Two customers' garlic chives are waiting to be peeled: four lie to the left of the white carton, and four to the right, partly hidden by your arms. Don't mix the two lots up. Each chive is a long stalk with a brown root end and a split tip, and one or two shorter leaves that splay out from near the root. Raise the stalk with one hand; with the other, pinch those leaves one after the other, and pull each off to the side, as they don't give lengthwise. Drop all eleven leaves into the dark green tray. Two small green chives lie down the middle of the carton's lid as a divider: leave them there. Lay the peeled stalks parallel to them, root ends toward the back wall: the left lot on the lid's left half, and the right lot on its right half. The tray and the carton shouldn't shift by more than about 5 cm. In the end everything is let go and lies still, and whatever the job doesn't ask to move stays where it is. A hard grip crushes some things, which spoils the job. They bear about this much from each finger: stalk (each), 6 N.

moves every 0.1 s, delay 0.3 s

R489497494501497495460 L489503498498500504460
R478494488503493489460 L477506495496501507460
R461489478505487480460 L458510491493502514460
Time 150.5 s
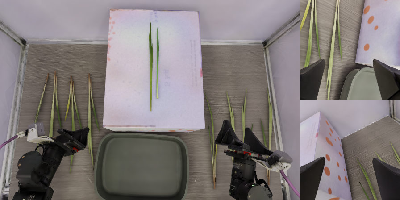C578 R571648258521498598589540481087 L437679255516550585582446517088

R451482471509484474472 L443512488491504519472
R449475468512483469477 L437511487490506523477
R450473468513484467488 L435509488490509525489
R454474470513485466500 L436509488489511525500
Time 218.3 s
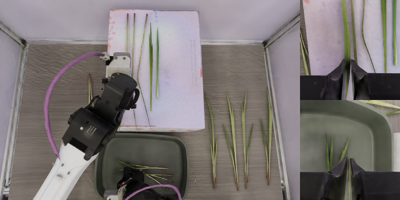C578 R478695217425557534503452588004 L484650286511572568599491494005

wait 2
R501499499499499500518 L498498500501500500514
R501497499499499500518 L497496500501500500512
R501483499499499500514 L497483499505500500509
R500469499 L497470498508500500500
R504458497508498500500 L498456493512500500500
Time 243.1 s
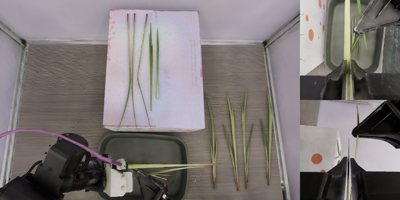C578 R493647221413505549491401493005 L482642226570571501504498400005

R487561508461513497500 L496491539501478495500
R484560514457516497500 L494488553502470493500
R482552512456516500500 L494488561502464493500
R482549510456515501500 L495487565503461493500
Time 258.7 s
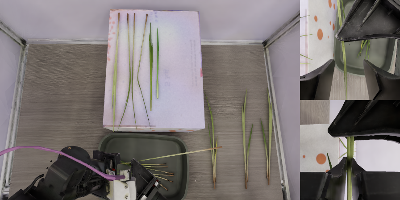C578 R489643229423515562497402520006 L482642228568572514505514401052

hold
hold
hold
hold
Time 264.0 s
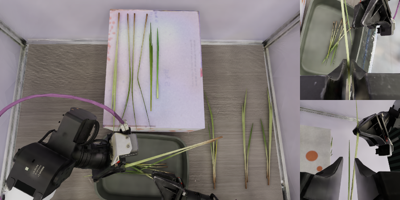C578 R504653218406484529505406466021 L487641227575564483518456412005

hold
hold
R496493508499500499531
R492487517499499498531
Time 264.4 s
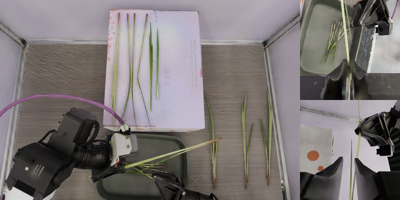C578 R504654218406484529505406466021 L487641227575564483518455412005

R490485519499499498522
R488483517
R489492510
R489498509498498498500
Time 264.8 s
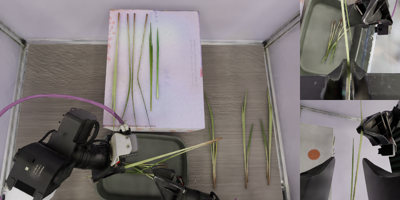C578 R504652222406485530504406466051 L487641227575564483518455412005

R490497509
R491493511
R491491510
R493493508
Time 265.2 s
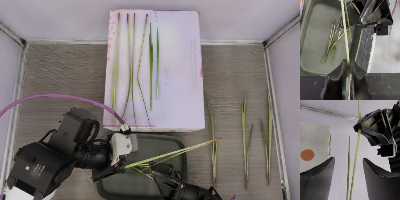C578 R502651225405486529503406466051 L487641227575564483518455412005

R493495505
R495496504
R495496503
R495495503
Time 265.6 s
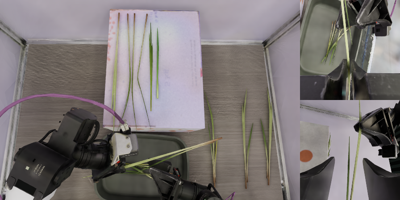C578 R501650226405486529503406466051 L487641227575564483518455412005

R495495503
R496496503
R497499502
R499502500
hold
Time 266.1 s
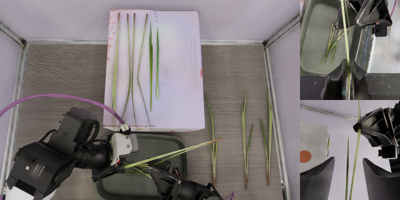C578 R500648227405486529504406465051 L487641227575564483518455412005

hold
hold
hold
hold
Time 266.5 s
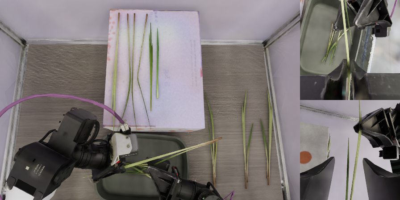C578 R500649227405487529503406467051 L487641227575564483518455412005

R501499500500500501460
R501499499501500501460
R501499499501500501465
R501498499501500501492
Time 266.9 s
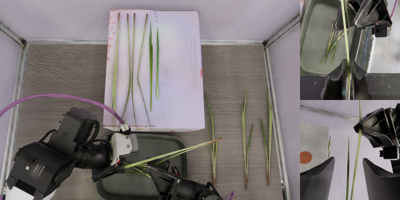C578 R500649227405487529503406467041 L487641227575564483518455412005

R501498499
R501498499
R502503496502498498500
R502507493502496496500
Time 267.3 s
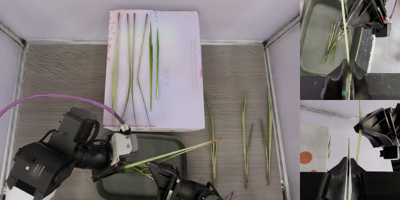C578 R500649227405487529503406467005 L487641227575564483518455412005

R505524484499498496507
R508540475494500495500
R500548477483504494500 L511497510500495497500
R491544486474509494500 L522494518499490495500
R483533498468514496500 L542489535499482491500
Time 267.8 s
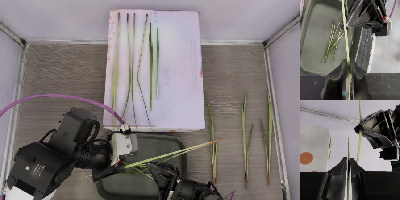C578 R501656222404491526501404471005 L487641227575564483518456412005

R483537505463517494500 L559486547498475488500
R483535511461520493500 L571484556498469486500
R484538512460520491500 L576481562498465485500
R484544510458519490500 L576480566496460486500
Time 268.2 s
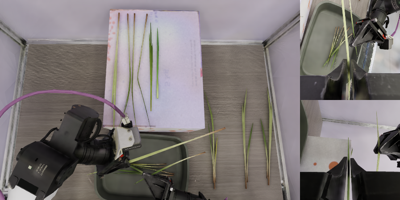C578 R494665217405503531496400497005 L496640235580560493528454416005

R485549507457518488500 L575479568495456486500
R485550503457517488500 L569477565496453485500
R485549500457517489500 L561473560498451483500
R485548497458516489500 L550473553499450482500
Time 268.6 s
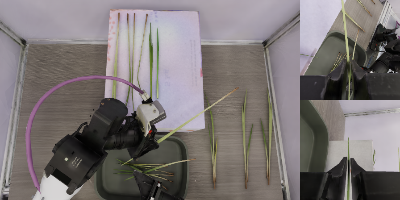C578 R488672218410519539493405530005 L514641248581557513547448429005

R486547495458515489500 L543473550501449481500
R488543493462514490500 L535479551501450481500
R490538492465512491500 L530485552501450481500
R494532491472509492500 L520494557500460483500
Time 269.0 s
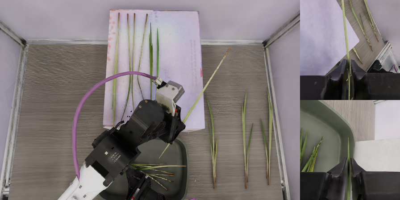C578 R480682219418541539493424565005 L530643261573554542569442456005

R496526491477507493500 L510501560499470486500
R500517492485504495500 L503500553500481488500
R502510494490502496500 L500495544501487490500
R503505495494501497500 L496487531502490491500
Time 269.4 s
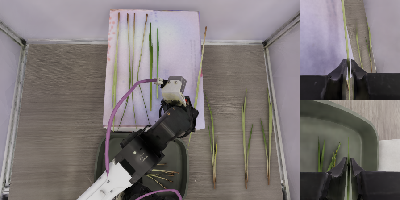C578 R476692217425556534498447584005 L539650274557552564576436485005

R502502497497500498500 L496486523502492493500
R501501498 L497487515502493494500
L499487512502494495500
L498488510502494495500
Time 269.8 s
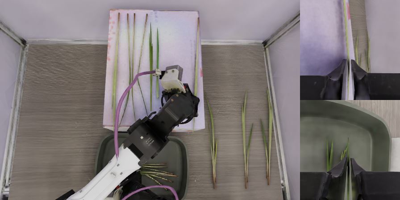C578 R476693216426559532498451587005 L539651281555550566574433489005

L498487510502494495500
L498488509502495496500
L499488507503497496500
L500490505503498497500
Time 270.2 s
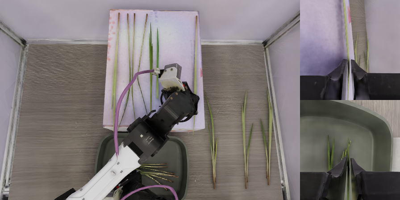C578 R476694216427560531498452588005 L539650282554550568573432492005

L502494501
L503496499
L502497498
L502499497
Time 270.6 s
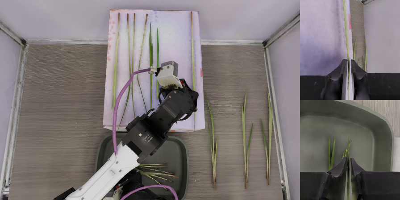C578 R477694216427561531497452588005 L538648284553547571571430493005

L501500498
L500501497
L499501498
L499501498
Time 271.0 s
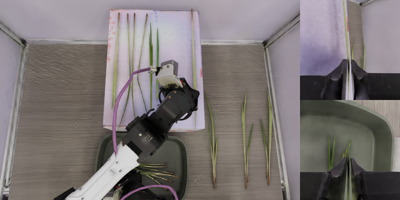C578 R477694216427561531497452588005 L538648285553546571571430493005

L499498498
L500497498
L499497498
L499497499
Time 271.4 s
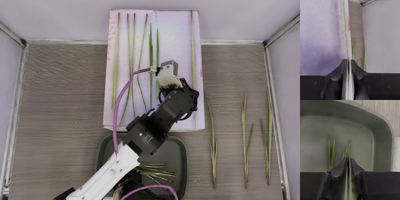C578 R477694216427561531497452588005 L538649285553547571571430493005

L499497499
L500496498
L500496498
L497500497
L494503497
L495502497
L499497499
L501497501
L502497501
